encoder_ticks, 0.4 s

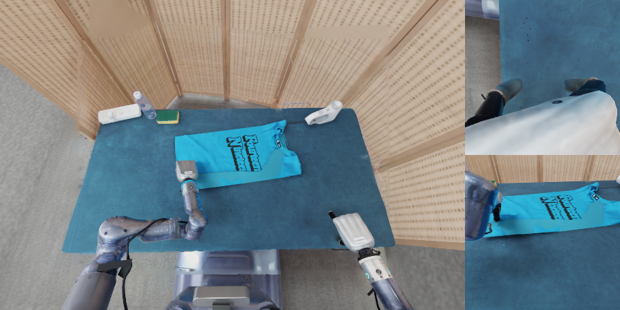R joints 20 -56 -25 -110 -81 85 -35, 238 -396 138, 9 1 -100, 99 14 9, 53, tips 13 84 135, 4 130 153, -5 80 82, -21 79 76, -36 78 70. L joints -63 -113 -32 -76 3 86 83, 444 169 43, 2 1 -100, 95 30 2, 5, tips -12 99 113, 6 108 145, 12 75 84, 26 81 77, 40 82 66. Camera 227 -18 859, 37 0 -93, 2 -100 1
2275,1412,1763,793,1129,3018,1647,53,13,84,135,4,130,153,-5,80,82,-21,79,76,-36,78,70,1327,760,1682,1187,2081,3024,2992,5,-12,99,113,6,108,145,12,75,84,26,81,77,40,82,66

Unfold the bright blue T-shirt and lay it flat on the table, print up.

2275,1412,1763,793,1129,3018,1647,60,13,84,135,4,130,153,-5,80,82,-21,79,76,-36,78,70,1375,791,1806,1017,2196,3154,2927,0,-12,99,113,6,108,146,12,75,84,26,81,77,40,82,66
